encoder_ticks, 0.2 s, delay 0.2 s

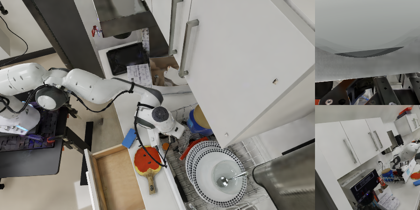R joints 2 74 -27 -51 37 130 -37, 817 -147 23, 20 5 -98, -17 98 1, 27. Camera 706 -511 1120, 4 45 -89, 100 -8 0
2069,2885,1745,1472,2472,3522,1626,27

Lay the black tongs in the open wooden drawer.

2070,2885,1742,1473,2471,3521,1621,0
